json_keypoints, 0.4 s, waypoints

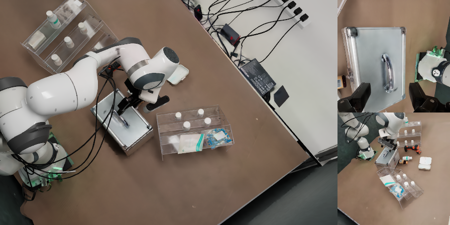R 396 -83 250, -55 8 -83, -84 -8 54, 63. Camera 299 -515 1493, 18 25 -95, 82 -58 0
{"arm": {"points": [461.9, -92.2, 350.2, 430.6, -79.3, 227.9, 361.5, -85.8, 272.8]}}

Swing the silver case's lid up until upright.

{"arm": {"points": [424.0, -78.8, 293.5, 381.7, -66.4, 178.5, 335.0, -71.0, 208.7]}}
